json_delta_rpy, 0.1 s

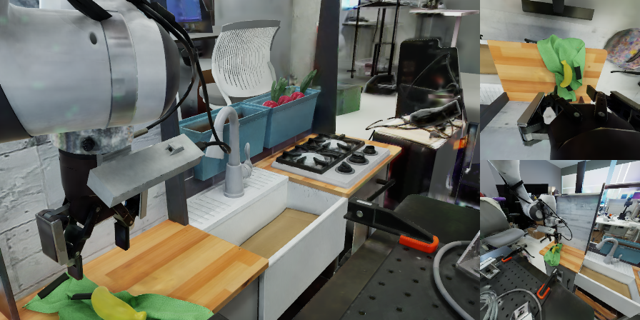R 603 99 114, 11 2 -99, -13 99 0, 68. Camera 180 321 434, 60 -71 -38, -76 -64 0

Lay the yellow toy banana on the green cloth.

{"arm": {"position": {"x": -4.8, "y": -0.3, "z": 10.8}, "rotation": {"roll": 0.1, "pitch": -0.1, "yaw": 0.0}, "grip": 1.00}}
